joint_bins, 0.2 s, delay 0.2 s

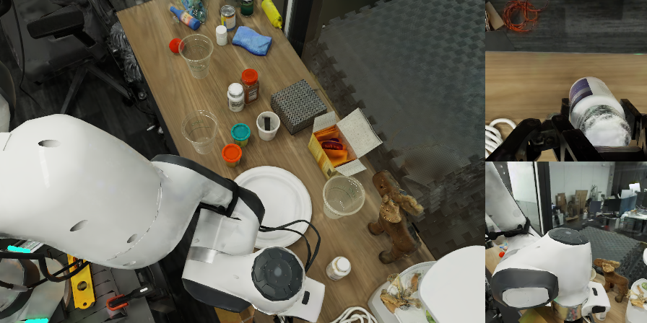R joints -8 24 -16 -137 18 161 -41, 446 -218 85, 1 0 -100, -1 100 0, 48. Camera 364 -270 948, 18 38 -91, 90 -43 0

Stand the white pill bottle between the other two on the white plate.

128 128 128 128 128 128 128 25
